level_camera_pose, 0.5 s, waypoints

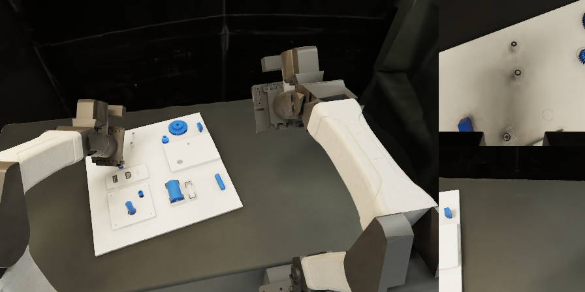R 135 512 487, -13 71 70, 98 0 18, 74. L -278 664 484, 3 81 59, 100 0 -5, 10. Camera 716, 0 77 64, 100 0 0
R534628372487571570598500518074 L430666371503581559600500495010

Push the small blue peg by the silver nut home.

L429666375503578563600500495000
